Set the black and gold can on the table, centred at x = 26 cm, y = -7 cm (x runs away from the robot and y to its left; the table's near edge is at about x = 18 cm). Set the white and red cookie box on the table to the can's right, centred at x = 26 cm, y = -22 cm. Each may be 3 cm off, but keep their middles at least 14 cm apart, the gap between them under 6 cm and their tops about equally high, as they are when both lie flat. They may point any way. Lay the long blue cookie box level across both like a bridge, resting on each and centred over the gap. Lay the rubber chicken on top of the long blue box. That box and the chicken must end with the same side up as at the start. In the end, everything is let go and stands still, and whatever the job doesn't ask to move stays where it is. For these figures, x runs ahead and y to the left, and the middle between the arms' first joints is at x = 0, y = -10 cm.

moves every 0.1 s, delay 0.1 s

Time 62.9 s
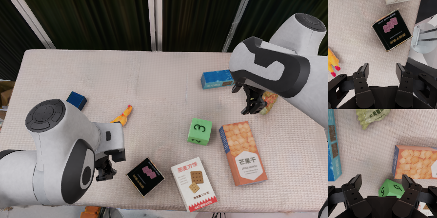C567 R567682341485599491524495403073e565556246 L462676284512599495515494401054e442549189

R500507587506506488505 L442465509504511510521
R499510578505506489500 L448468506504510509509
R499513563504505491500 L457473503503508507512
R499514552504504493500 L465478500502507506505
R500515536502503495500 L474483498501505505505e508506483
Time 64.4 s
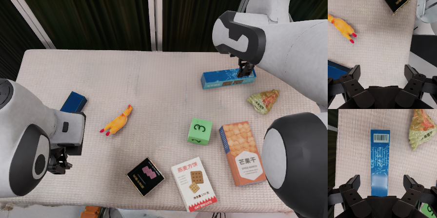C567 R567686371499600499517499401078e561569265 L441664288500600500502500400079e445552179

R500502503 L501502499
L501503499
L500503499
R500498499 L500503499
R499498499 L500503500
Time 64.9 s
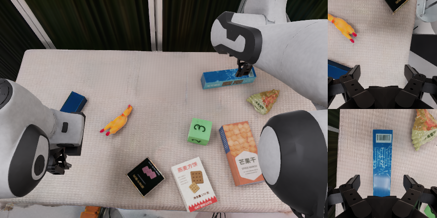C567 R567686372500600500516500401078e561570266 L441664288500600500501500400079e445553179

R499498498 L500502500
R499498498
R499498498
R499498498
R499498498
R499503498
R498507498
R497517498500501500500
R497528498
R496540498
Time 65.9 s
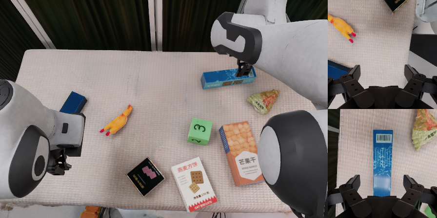C567 R567687372500600500516500401078e561570267 L441664288500600500501500400079e445553179

R496549498
R496550499
R497546500
R498536501
R498527501
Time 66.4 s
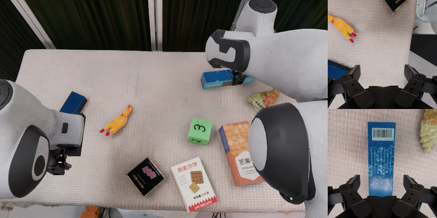C567 R566703371501600500517499401078e560575272 L441664288500600500501500400079e445553179

R498518502
R498512503
R498508503
R498506503
R498506503
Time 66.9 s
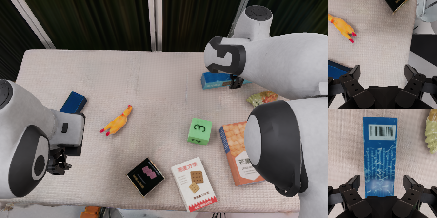C567 R567707371502600500517499401078e560578274 L441664288500600500502500400079e445552179

R498506503
R498506503
R498505503
R498504503
R499503503
R500501503
hold
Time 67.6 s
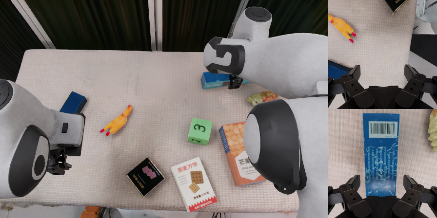C567 R566708372500600500515500401078e560579274 L441664288500600500502500400079e445552179

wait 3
R500499498
R500499498
R500499498
R500499498
R500499498
R500499498500500500460
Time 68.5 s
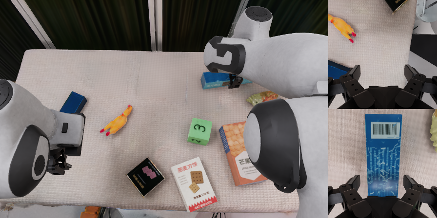C567 R566708372500600500515500401078e560579275 L441664288500600500502500400079e445552179

R500499498500500500460
R500499498500500500460
R500499498500500500460
R500499498500500500460
R500500497500500500461
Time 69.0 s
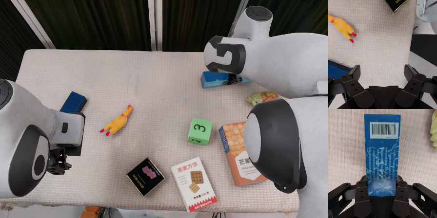C567 R566708372500600500515500401039e560579275 L441664288500600500502500400079e445552179

R500500498500500500460
R500500498500500500460
R500500498
R500500498
R500500498
R500500498
R500497498
R500493498
R500484498
R500475498
R500461499
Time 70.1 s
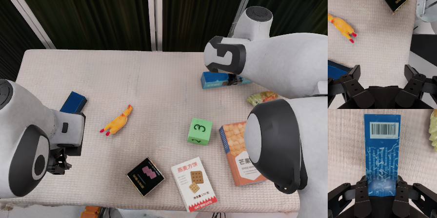C567 R566707372500600500515500401039e560577273 L441664288500600500501500400079e445552179

R500450498
R497444492
R494442485499501499490
R488450473499502499490
R483458463499503498490
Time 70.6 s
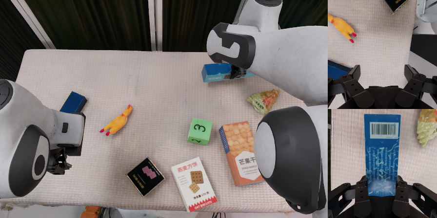C567 R564691370498600501515501401039e560570266 L441664288500600500501500400079e445552179

R475470449499505498490
R471479439499506497490
R467485430500506497490
R466489427501506496490
R466490426502506496490
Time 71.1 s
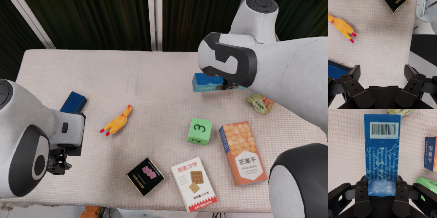C567 R551685350497600498509498400039e558559251 L441664288500600500501500400079e445552179

R466490426502506496490
R465489427503506496490
R465489429503506496490
R465488430504506497490
R464489431504506497490
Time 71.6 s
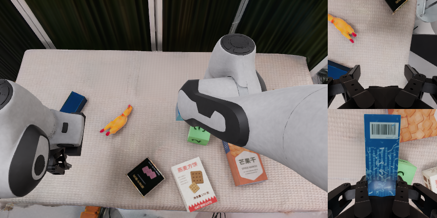C567 R536686321498600496501496400039e558551233 L441664288500600500501500400079e445552179

R465489432504506497490
R464489433504506497490
R464489434504506498490
R464489435505506498490
R465493440505506499490
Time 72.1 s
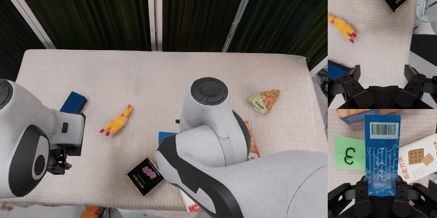C567 R522686294500600496494496400039e559547217 L441664288500600500501500400079e445552179

R466498445505506500490
R471503456504505501490
R475508465503505501490
R481511478503504501490
R485512487503503501490
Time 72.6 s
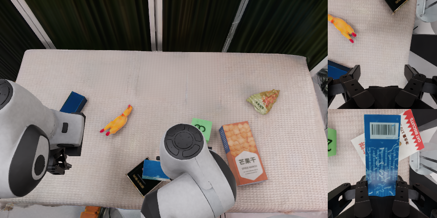C567 R513689275501600498489498401039e561547207 L441664288500600500501500400079e445552179

R488511496502503501490
R489510501
R488508503
R487505505
R487503505
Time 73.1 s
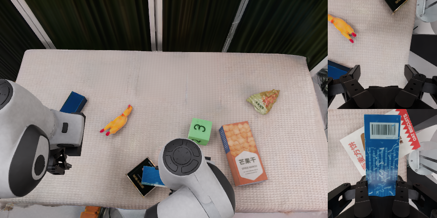C567 R513692273500600499488499401039e560547207 L441664288500600500501500400079e445552179

R487502505
R487501505
R487501505
R488501505
R490501504
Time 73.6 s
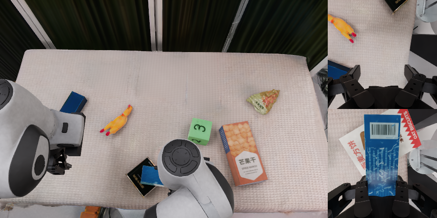C567 R512693273500600500487500401039e559547209 L441664288500600500501500400079e445552179

R493500503
R497500502
hold
R502499500
R503499500
